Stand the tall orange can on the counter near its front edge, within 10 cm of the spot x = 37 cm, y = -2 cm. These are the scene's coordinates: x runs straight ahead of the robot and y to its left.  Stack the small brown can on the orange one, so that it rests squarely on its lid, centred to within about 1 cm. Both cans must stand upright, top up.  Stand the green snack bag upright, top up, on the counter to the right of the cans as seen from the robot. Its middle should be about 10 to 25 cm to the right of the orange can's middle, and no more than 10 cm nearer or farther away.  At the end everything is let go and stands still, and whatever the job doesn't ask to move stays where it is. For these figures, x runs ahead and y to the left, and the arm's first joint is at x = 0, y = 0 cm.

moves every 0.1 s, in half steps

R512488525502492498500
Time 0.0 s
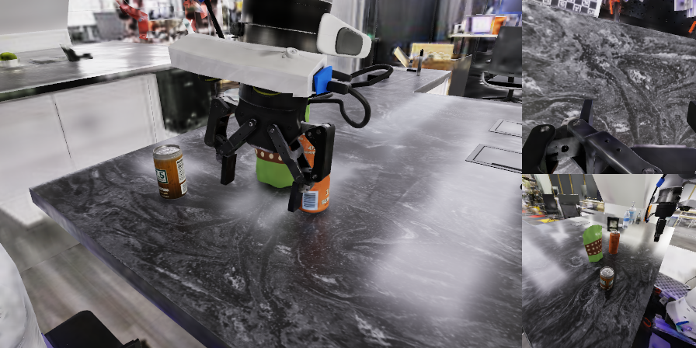C526 R497555345483598495414488549089e409474283

R522474551502484496500
R523474548502484496500
R531468564504480496500
R537466576504478496500
R542462587506474496500
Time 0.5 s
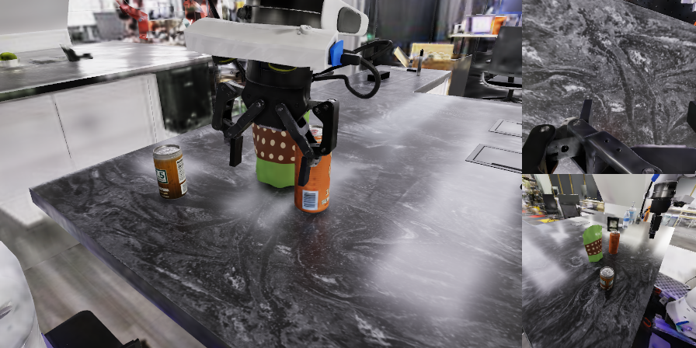C526 R501551354487599495409490540089e413472285

R535470572504480496500
R537472576504478496500
R540474579504476496500
R543470591506472496500
R535476576504478498500
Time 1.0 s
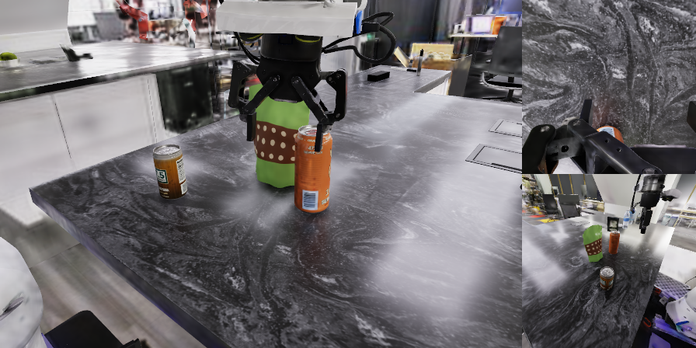C526 R506546367492600496404493526089e420469292

R538480580504478498500
R540482583504476496500
R545482593506474496500
R536484578504480498500
R538488582504478498500
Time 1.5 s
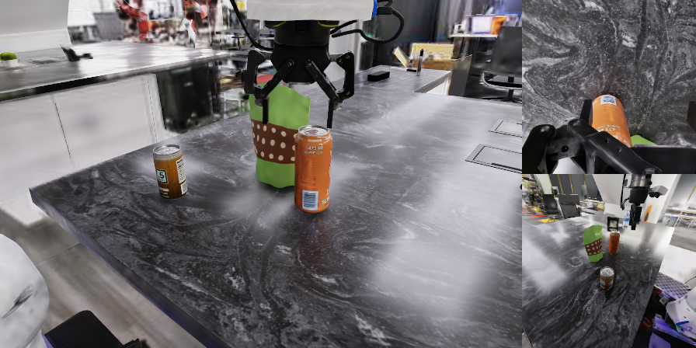C526 R512544380495600497401496513089e427467301

R540492581504478496500
R540492581506476496500
R535494576504478496500
R526494556504484498500
R523496548504488498500
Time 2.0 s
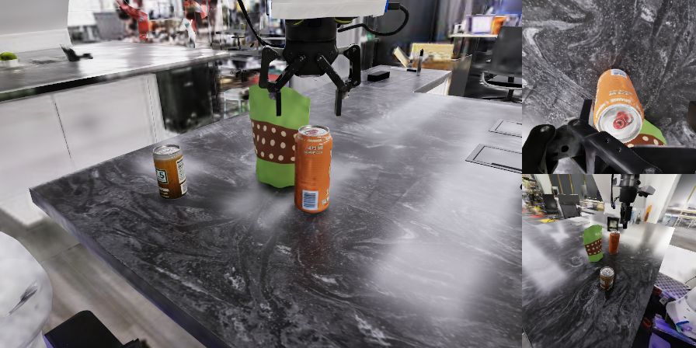C526 R517544391499600498400499501089e432467309

R521496543504490500500
R519494541504490500500
R517494539504490500500
R515496537504490500500
R514496533504492500500
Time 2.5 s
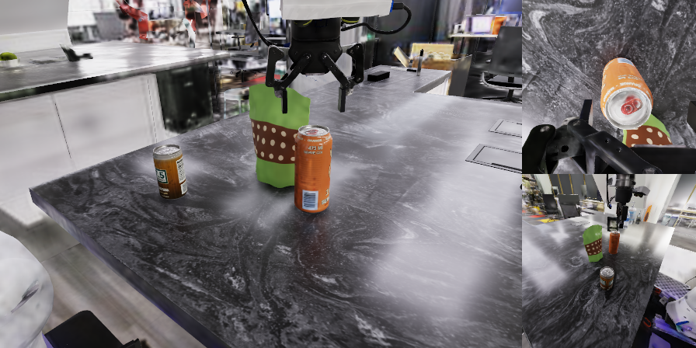C526 R520544395499600498400499497089e434467312

R512496533504492500500
R512496531504492500500
R510496527504492500500
R508494524
R507494518
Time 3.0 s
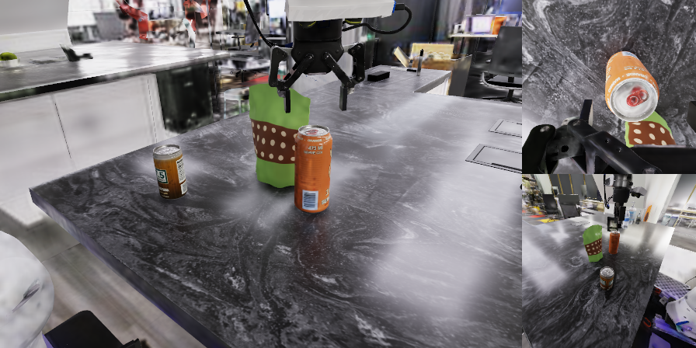C526 R521545398500600499400500494089e435467315

R505494516
R505494514
R503494514
R503496512
R503498508
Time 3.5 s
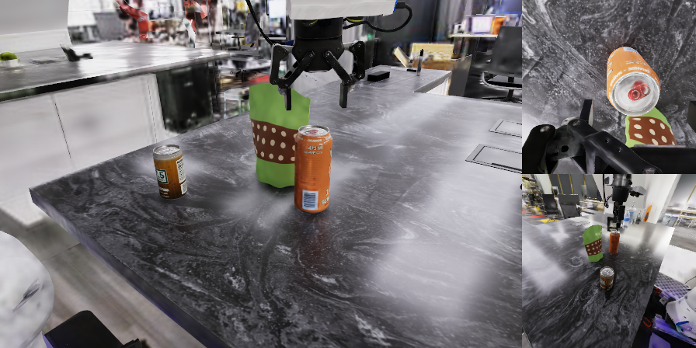C526 R521544399500600500400500492089e435467315

R502498504
hold
hold
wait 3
R498530496
R498560496
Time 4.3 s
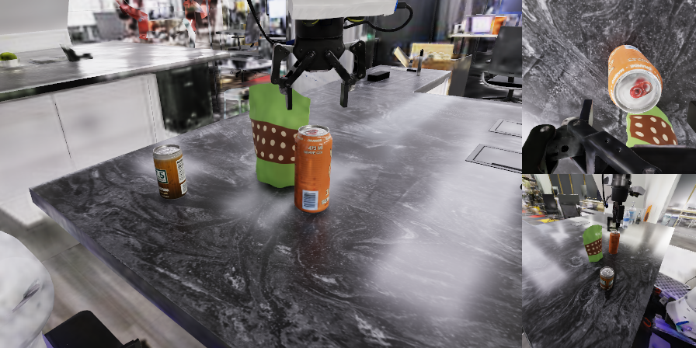C526 R522545400500600500400500492089e436468316

R498568496
R495586492
R495588492
R495584490
R495558488
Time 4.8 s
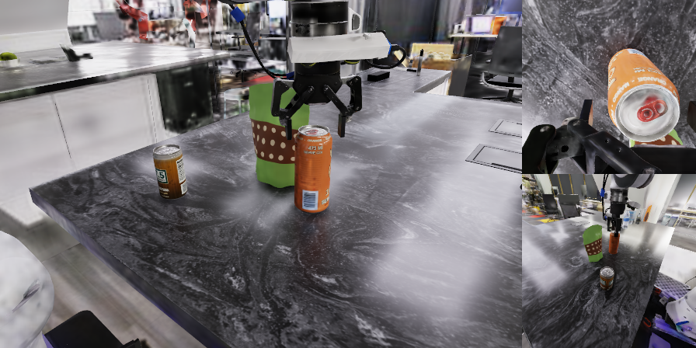C526 R522558401500600500400500492089e437468318

R495534488
R497514490
R497504490502502500494
R497502490502502500494
R497502490502502500491
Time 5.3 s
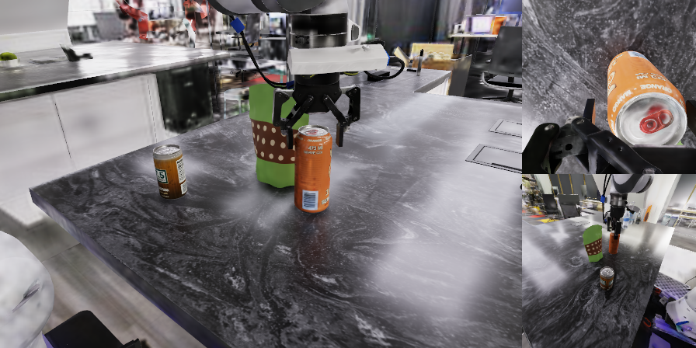C526 R522562401500600499400500492084e437468319

R497504490
R495502492500500500460
R494498494500500500460
R494496496500500500460
R496496498500500498460
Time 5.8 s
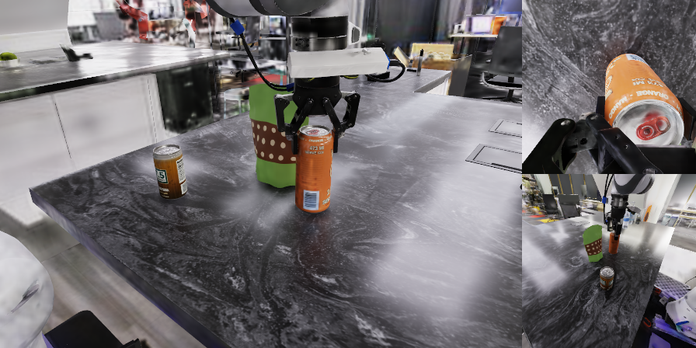C526 R521563399500600500400500493067e437468318

R498496498500500498460
R500496500500500498460
R500460500
R500426502
R502426502
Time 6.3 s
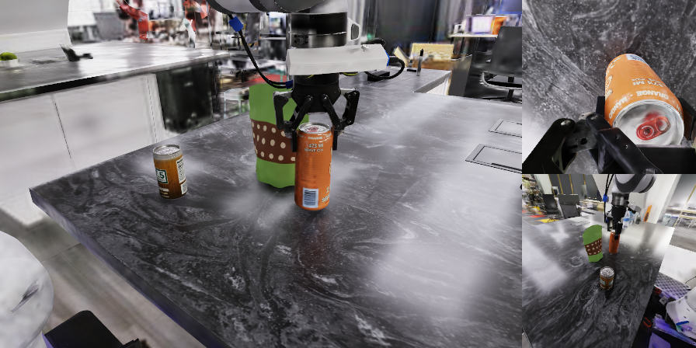C526 R521560399500600501400500493067e436468317

R502436500
R502458500
R502476500
R502482502
R504484502
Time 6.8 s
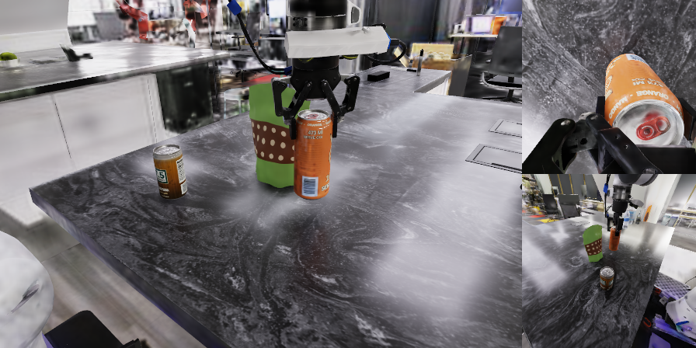C526 R520555399500600501400500492067e435467315

R504484502
R506488504
R506494504
R504500504
R504506504
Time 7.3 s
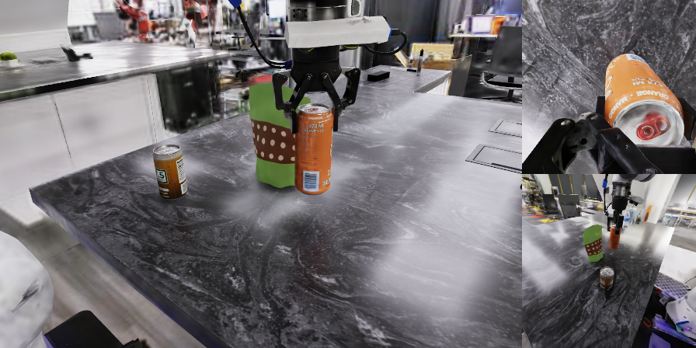C526 R521553399500600500400500492067e435467315

R502506502
R502504502
hold
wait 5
R477498488500494500490
R454498477500490500490
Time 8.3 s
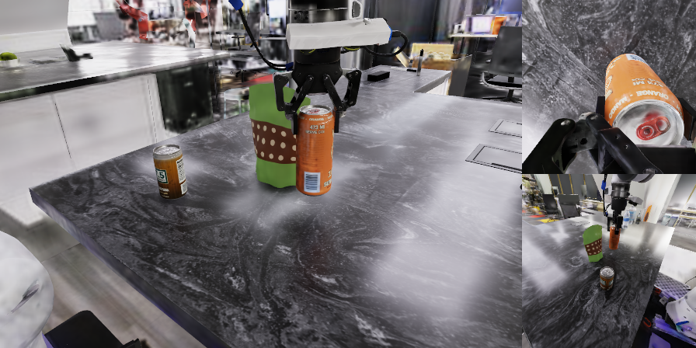C526 R521553400500600499400500493067e436468316

R427498465500484502490
R407496454502480502490
R408496452504480502490
R402496449504478500490
R400496445504478500490
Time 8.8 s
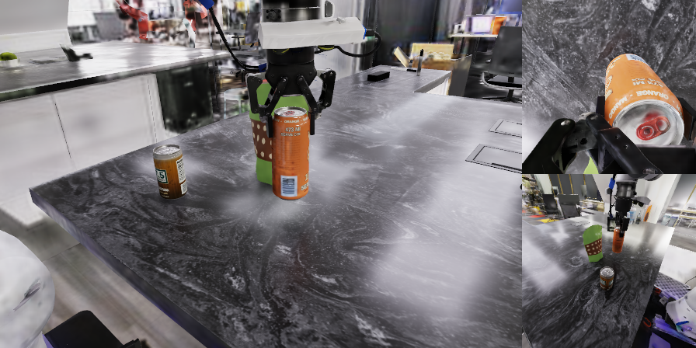C526 R509552395500600498401500484067e430467306

R404500449504478500490
R402506447504476500490
R406512448504476500490
R417514454504478500490
R435526462504482500490
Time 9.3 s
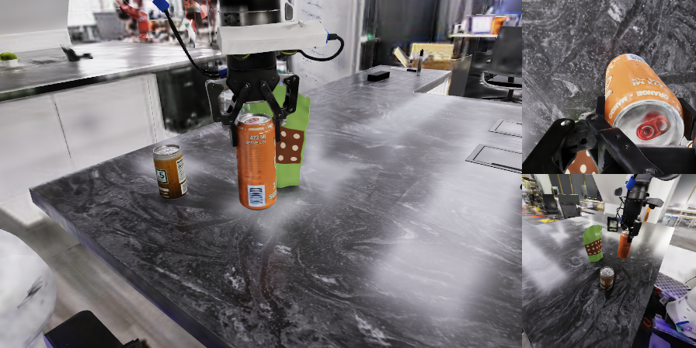C526 R496553388500600498403500475067e422468295

R454536473504484500490
R469542480504484500490
R481534491504488500490
R490530499506490498490
R494526502506492498490
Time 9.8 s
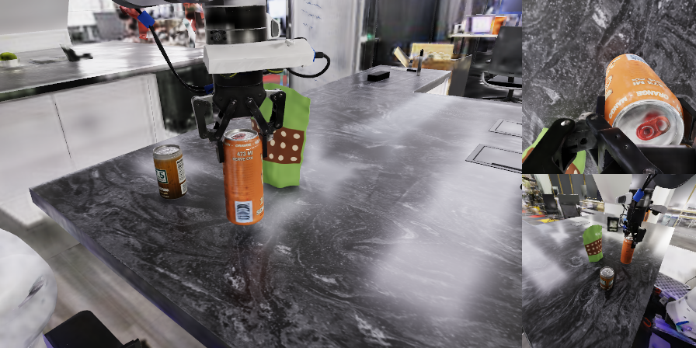C526 R490558384499600497405498470067e420470290

R494526502506492498490
R494526502506492498490
R496526502506494500490
R496524504506494500490
R498524504506494500490
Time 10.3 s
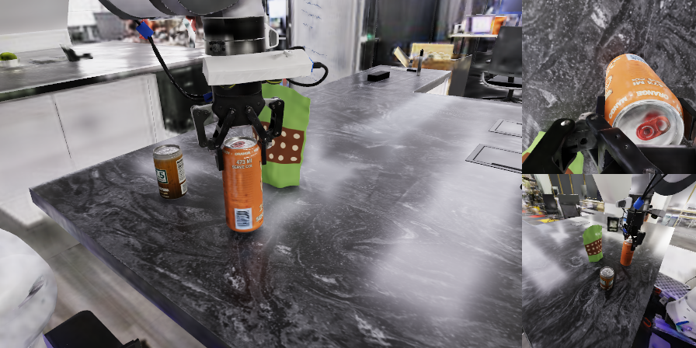C526 R490561384499600497405499470067e420470290

R498518504506494500490
R498514504506494500490
R500512504506494500490
R500510506506494500490
R500510504506494500490
R500510504506494500490
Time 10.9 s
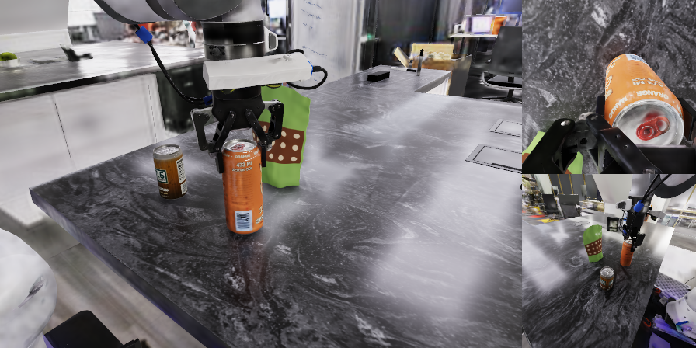C526 R490562384500600498405499469067e420470290

R498508502504496500490
R496508500
R494508498
R494508498
R494508498
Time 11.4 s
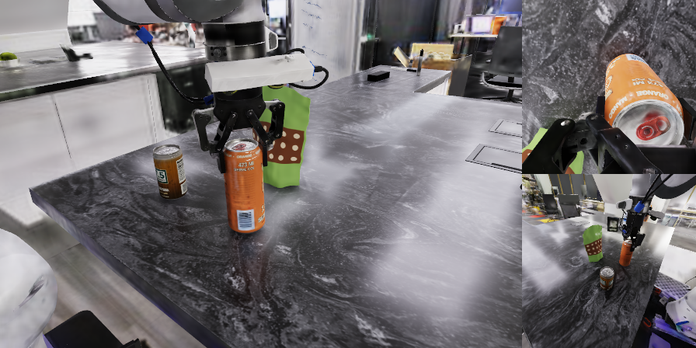C526 R490562385500600500405500467067e420470290

R494508498
R494508498
R496508498
R496508498
R498508498
R498508498
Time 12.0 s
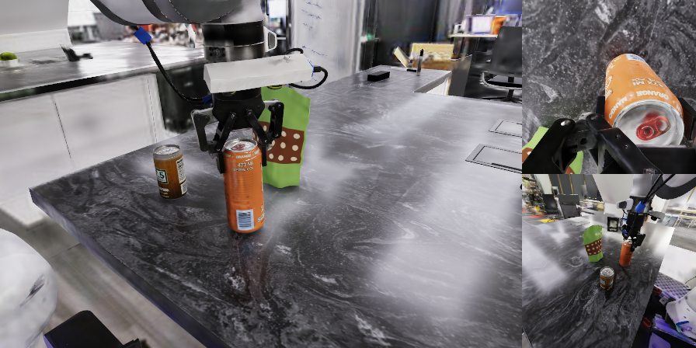C526 R490562385501600500406501467067e420470289

R498508498498500502522
R498506498498500502522
R498506498498500500522
R500502500500500500516
R504494502500500500506
